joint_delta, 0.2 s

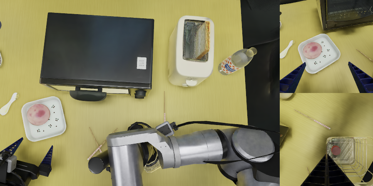R joints -69 -23 73 -109 -55 108 69, 259 -53 114, 15 -30 -94, -87 -49 2, 3. L joints 50 51 -1 -129 29 8 82, 241 321 111, 78 -21 -59, -25 -97 1, 103. Camera 300 3 872, 15 -4 -99, 0 -100 4

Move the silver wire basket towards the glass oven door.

R484531511525487497556497
